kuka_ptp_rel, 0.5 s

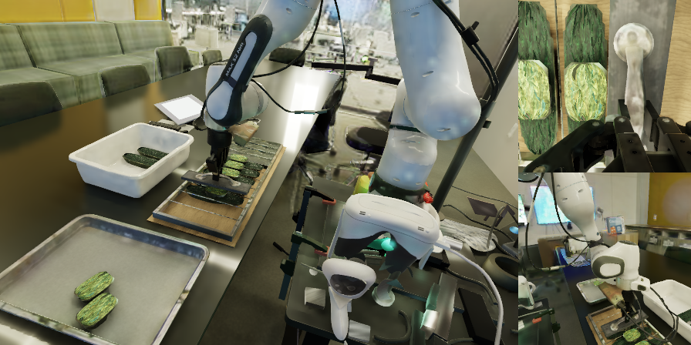R joints 13 26 -10 -134 15 159 -18, 502 5 95, -1 1 -100, -13 99 1, 19. Camera 123 716 586, 28 -82 -50, -92 -38 12

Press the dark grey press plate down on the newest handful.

PTP_REL {A1 -0.32, A2 1.69, A3 0.96, A4 0.39, A5 0.60, A6 1.33, A7 0.01}
GRIP(0.3)
